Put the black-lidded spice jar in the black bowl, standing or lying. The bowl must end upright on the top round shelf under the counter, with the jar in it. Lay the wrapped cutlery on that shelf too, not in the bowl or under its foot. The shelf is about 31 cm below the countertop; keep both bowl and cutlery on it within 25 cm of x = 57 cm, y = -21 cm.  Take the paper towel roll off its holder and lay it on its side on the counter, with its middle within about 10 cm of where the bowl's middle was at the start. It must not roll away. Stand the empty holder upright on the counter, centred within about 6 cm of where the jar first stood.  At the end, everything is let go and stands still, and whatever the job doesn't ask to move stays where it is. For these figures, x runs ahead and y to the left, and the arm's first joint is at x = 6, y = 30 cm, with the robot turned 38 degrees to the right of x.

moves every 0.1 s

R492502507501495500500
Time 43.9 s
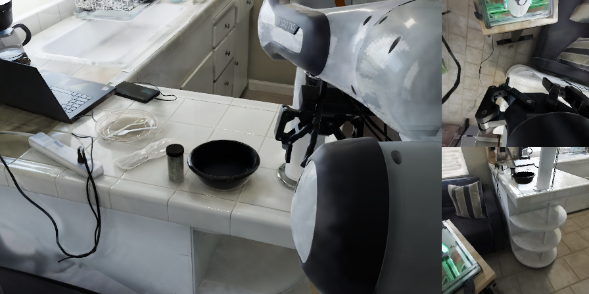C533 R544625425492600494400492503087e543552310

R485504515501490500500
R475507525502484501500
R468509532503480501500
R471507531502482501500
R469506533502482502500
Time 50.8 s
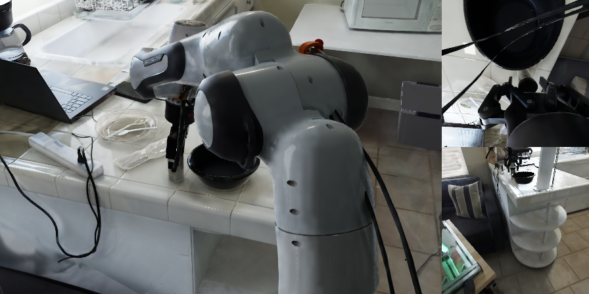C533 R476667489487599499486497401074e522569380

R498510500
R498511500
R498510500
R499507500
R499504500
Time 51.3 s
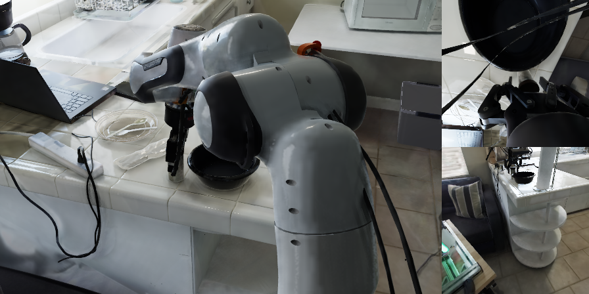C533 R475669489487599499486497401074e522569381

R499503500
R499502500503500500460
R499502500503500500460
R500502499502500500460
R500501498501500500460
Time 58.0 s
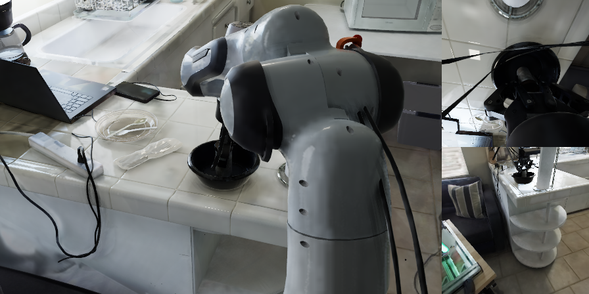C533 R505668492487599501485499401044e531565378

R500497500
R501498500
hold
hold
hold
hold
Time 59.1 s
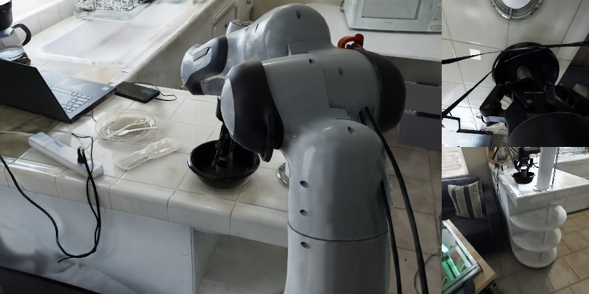C533 R505667492487599502485500401068e531565377

hold
hold
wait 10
R502486500500500500506
R504471500500500500506
R505448500501497497510
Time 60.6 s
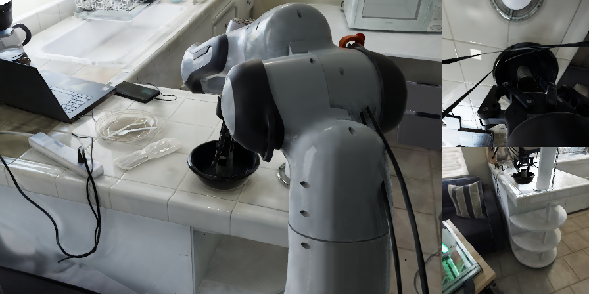C533 R505664492486599503485501401076e531564376

R506429498501495494505
R498427498502491487506
R489432499503487482500
R473455501504485479500
R462475503504486477500
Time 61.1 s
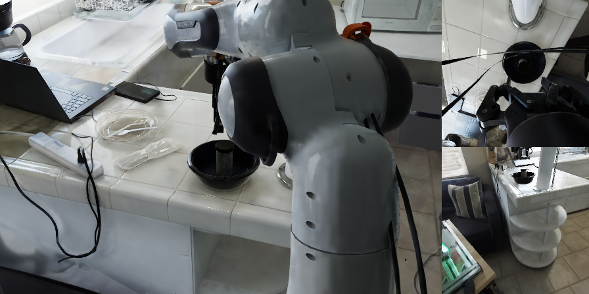C533 R503642492497600507499506400082e530561371

R471491504503491482500
R470499507503492482500
R471501511504491481500
R478501512504494483500
R471501512504493482500
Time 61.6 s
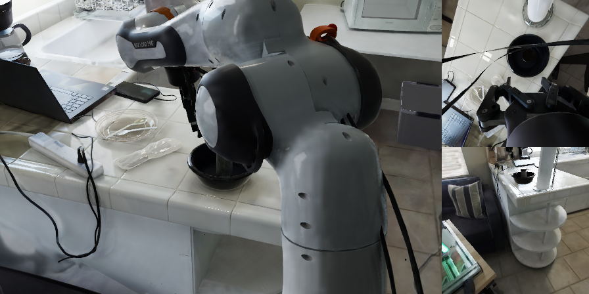C533 R488640492515598513517511402082e523563372

R467501513505492481500
R473499513504494484500
R469502514505493483500
R467503515506492481500
R474502515506494483500
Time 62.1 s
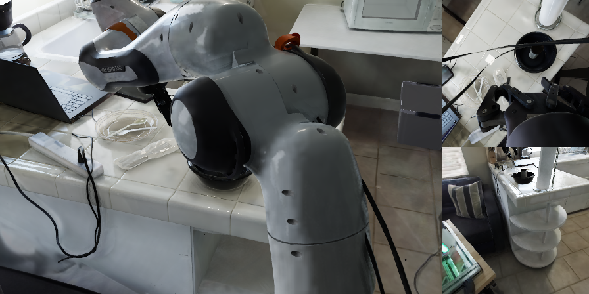C533 R475642494532592522535511407082e514568375

R469505515506493483500
R466506517507492482500
R473504517507494484500
R469507517507493483500
R467509519508492482500
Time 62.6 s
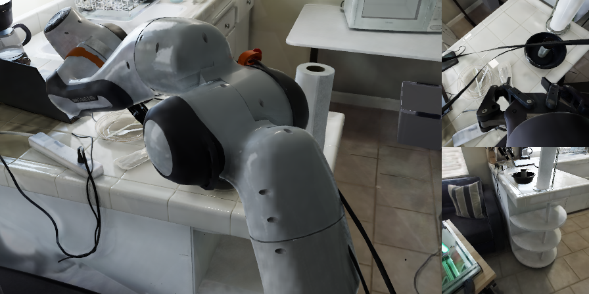C533 R462646497543584533550508414082e505575379

R473507518507494484500
R471508518507493484500
R473507518507493484500
R475504518507493484500
R482501515506495487500
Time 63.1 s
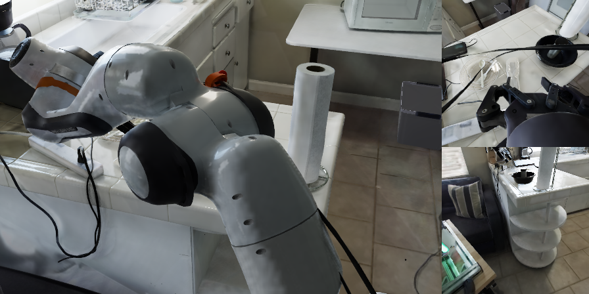C533 R452651500550576542560504420082e497583381

R484500514506497489500
R488497514506497490500
R489496513506498491500
R490496511505498491500
R491496509505499492500
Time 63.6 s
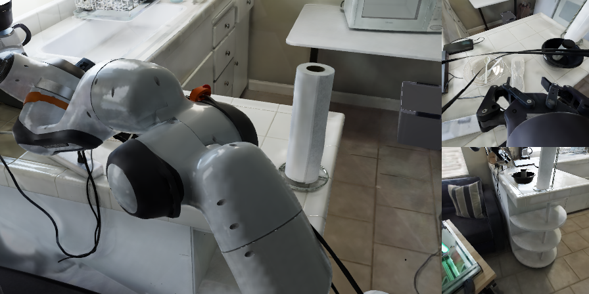C533 R446653502553570547566501425082e491590383

R493495508505500493500
R494495508505500493500
R494495508505499493500
R493495508505499493500
R495494507505500494500
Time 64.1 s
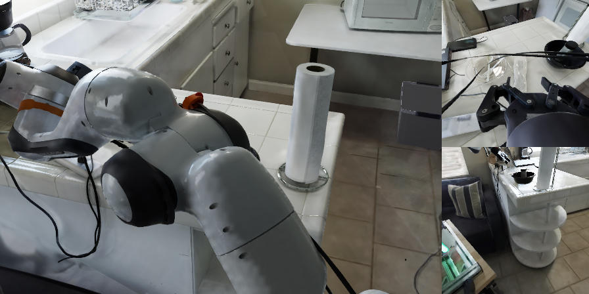C533 R444655503555567550568499427082e489594383

R497493506505501495500
R500492505505501495500
R501492505504502496500
R501492504504502496500
R501492504504502496500
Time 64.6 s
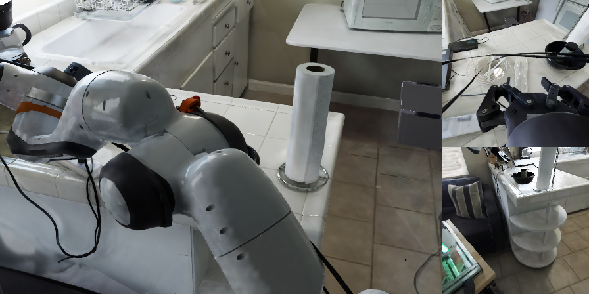C533 R443654504556566551568499427082e488595383

R499494503504501497500
R499496502503501498500
R499498501
hold
hold
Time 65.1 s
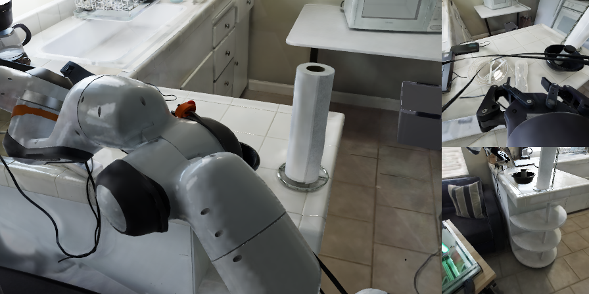C533 R443653505558562552568499426082e487597383

hold
hold
hold
hold
R506513504
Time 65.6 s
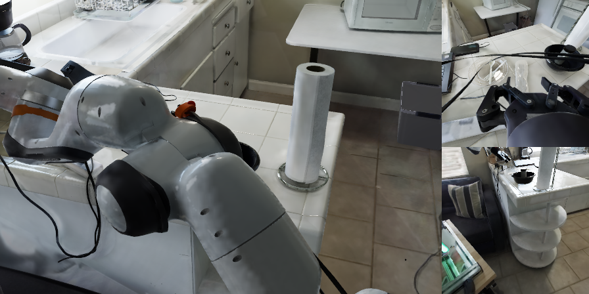C533 R443653505558562552567500426082e487598384

R510525508
R515537512
R516545516
R514541516
R510537513500497501495
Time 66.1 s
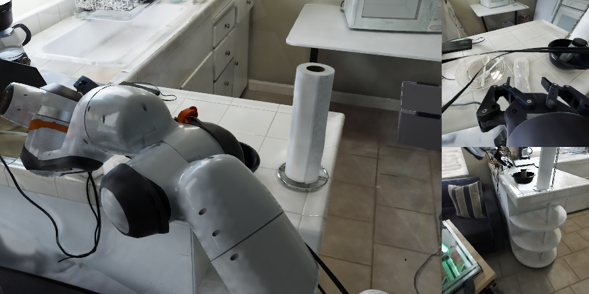C533 R448665509560562551566499425082e487601386

R506531509500497502495
R503526506500497502500
R501522503
R500518502
R499516502
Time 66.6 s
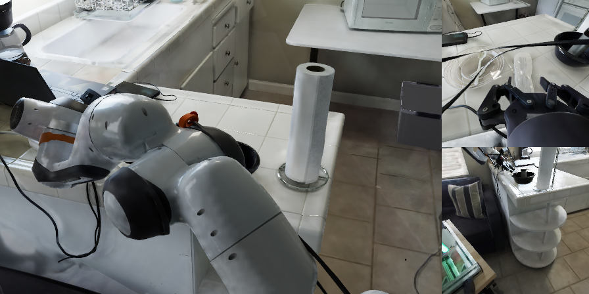C533 R450673510559562552567499425077e488603388

R499514502
R499513502
R499513502
R499513502
R499512502
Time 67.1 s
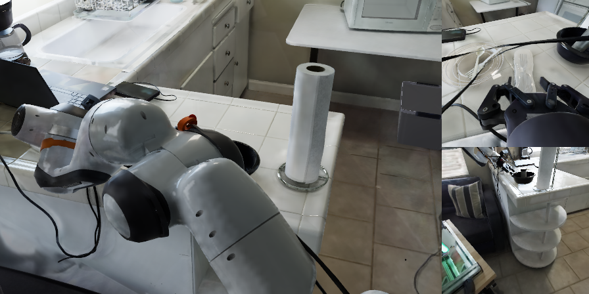C533 R450677510559562552567499425077e487605388

R500509502
R500506503
R500504503
R499504502
R499504502500498502460
